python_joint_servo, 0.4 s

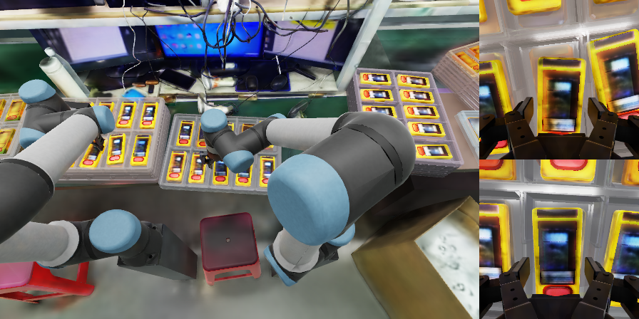R joints -148 -84 132 -138 -90 34, 274 26 56, 0 0 -100, -3 -100 0, 62. L joints -170 -99 133 -124 -90 19, 333 499 126, 0 -1 -100, -15 -99 1, 62. Camera -171 -40 925, 48 -1 -88, -3 -100 0
right.servo_j([-2.581, -1.465, 2.298, -2.404, -1.568, 0.595])
right.gripper.move(0.062)
left.servo_j([-2.964, -1.728, 2.313, -2.161, -1.575, 0.328])
left.gripper.move(0.062)

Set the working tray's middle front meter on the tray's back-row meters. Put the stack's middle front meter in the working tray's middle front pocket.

right.servo_j([-2.581, -1.448, 2.305, -2.425, -1.568, 0.595])
left.servo_j([-2.963, -1.713, 2.327, -2.185, -1.575, 0.327])
